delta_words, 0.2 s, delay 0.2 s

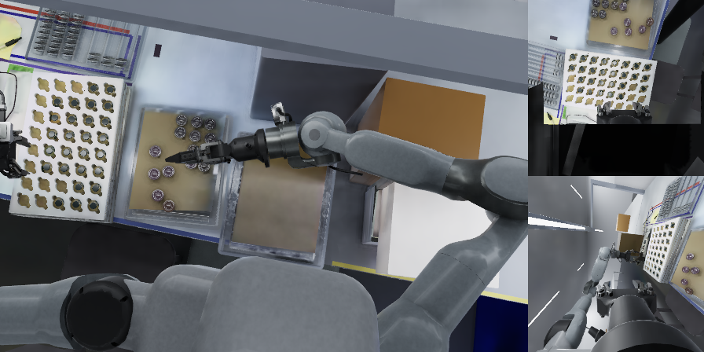R -181 942 208, -98 10 -14, 8 98 17, 70. L -587 1148 255, 0 100 0, 7 0 -100, 70. Camera 1320, 0 98 18, 100 0 0

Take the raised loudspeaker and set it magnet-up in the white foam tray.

done
